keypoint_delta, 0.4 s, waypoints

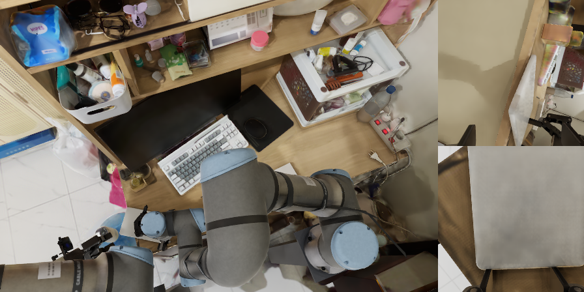R -194 1192 101, 1 100 1, 21 -1 98, 62. L -411 1179 75, 78 33 54, 15 -93 35, 87. Camera 1202, 0 93 37, 100 0 0

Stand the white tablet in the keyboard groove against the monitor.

R466500490490500507512500491 L500500500
